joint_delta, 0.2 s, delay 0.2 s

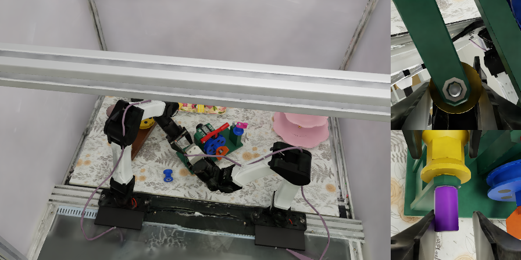R joints 82 87 35 19 48 1, 167 20 101, 81 46 -37, 58 -71 39, 31. L joints -22 103 65 -55 47 -53, 210 71 110, -28 -65 -70, 60 -69 41, 39. Camera -585 -59 1262, 62 8 -78, 13 -99 0

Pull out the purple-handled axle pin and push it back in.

R498502518502478499497 L500500500500500500461
